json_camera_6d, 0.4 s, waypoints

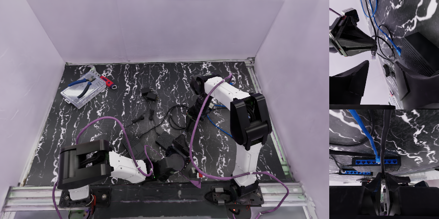R 110 85 861, -21 74 64, 77 53 -36, 7. L 69 136 823, 58 -40 71, -28 72 64, 48. Camera 843, 0 -53 -84
{"right": {"position": [0.110, 0.085, 0.861], "rotation": [0.606, -0.417, 0.677, 0.767, 0.531, -0.360], "gripper": 0.007}, "left": {"position": [0.069, 0.136, 0.823], "rotation": [0.764, 0.568, -0.307, -0.279, 0.719, 0.636], "gripper": 0.048}}

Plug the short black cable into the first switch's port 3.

{"right": {"position": [0.109, 0.085, 0.861], "rotation": [0.606, -0.418, 0.677, 0.767, 0.531, -0.360], "gripper": 0.000}, "left": {"position": [0.084, 0.117, 0.822], "rotation": [0.776, 0.546, -0.316, -0.243, 0.721, 0.649], "gripper": 0.048}}
